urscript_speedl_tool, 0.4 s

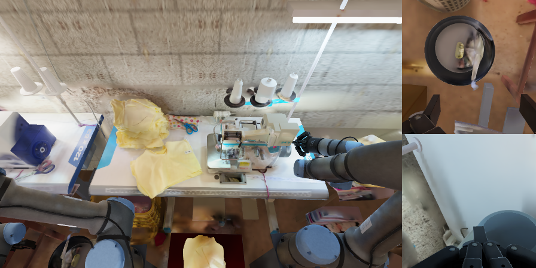R 477 848 627, -38 67 64, -22 61 -76, 0. L -858 1108 182, 0 100 0, -100 0 -9, 87. Camera 1725, 0 78 63, 100 0 0

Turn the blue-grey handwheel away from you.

speedl(in_tool([0.015, 0.000, 0.032, 0.00, 0.00, 0.00]), a=5) # right
rq_move(255) # right
speedl(in_tool([0.000, 0.000, 0.000, 0.00, 0.00, 0.00]), a=5) # left
rq_move(1) # left
